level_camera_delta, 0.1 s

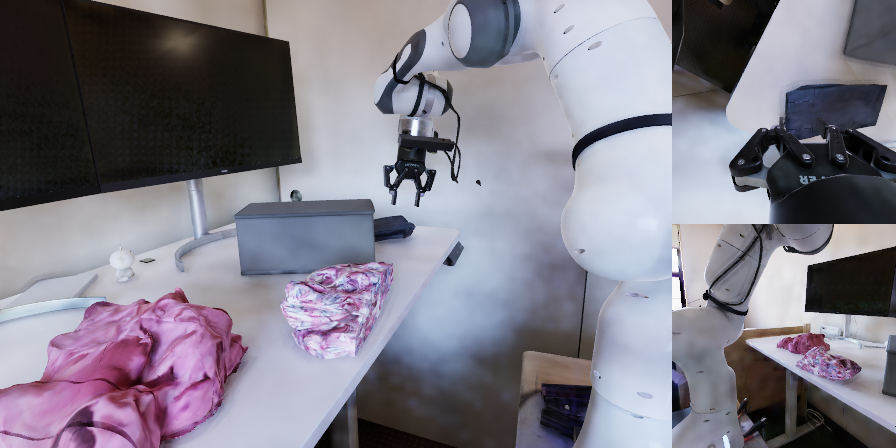R 180 200 1073, -14 99 -4, -99 -14 -9, 60. Camera 291, -1 23 97, 100 4 0

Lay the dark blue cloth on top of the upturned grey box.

R496546509503498500501
